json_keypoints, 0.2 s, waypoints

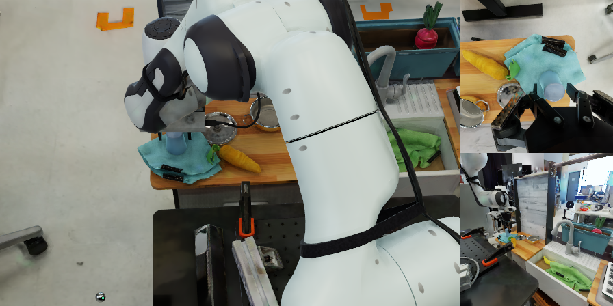R 564 292 57, 1 0 -100, 0 100 0, 60. Camera -259 187 1207, 56 -1 -83, -2 -100 0
{"arm": {"points": [563.2, 292.0, 177.3, 563.8, 252.6, 57.1, 563.9, 332.3, 57.5]}}

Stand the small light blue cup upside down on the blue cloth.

{"arm": {"points": [562.0, 291.1, 185.6, 562.4, 238.7, 65.7, 562.4, 343.3, 65.6]}}
